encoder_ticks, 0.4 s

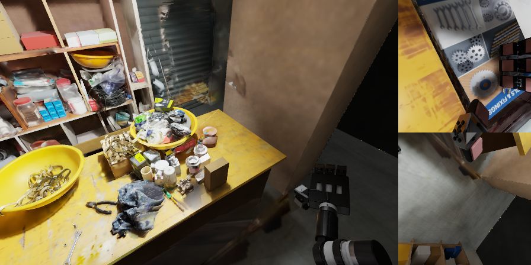R joints 97 -89 -99 -108 -61 48 32, 516 -474 145, 76 18 -62, 19 -98 -6, 117, tips -37 85 167, 69 210 227, 66 239 202, 64 257 170. L joints 76 51 90 72 43 -86 97, 334 925 17, 68 51 -53, 73 -58 37, 73, tips -25 -97 158, -8 -170 179, -13 -191 153, -14 -212 126. Torso joints 80. Base. Camera 112 -4 816, 78 -2 -62, -3 -100 0
3156,1039,927,821,1352,2592,2414,117,-37,85,167,69,210,227,66,239,202,64,257,170,2914,2631,3068,2873,2533,1066,3150,73,-25,-97,158,-8,-170,179,-13,-191,153,-14,-212,126,80,0,0,2048

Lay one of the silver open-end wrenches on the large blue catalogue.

3156,1039,927,821,1352,2592,2414,117,-37,85,167,68,210,227,66,238,202,64,257,170,2914,2626,3065,2868,2529,1072,3149,73,-24,-98,157,-8,-171,179,-13,-191,153,-14,-212,126,80,0,0,2048
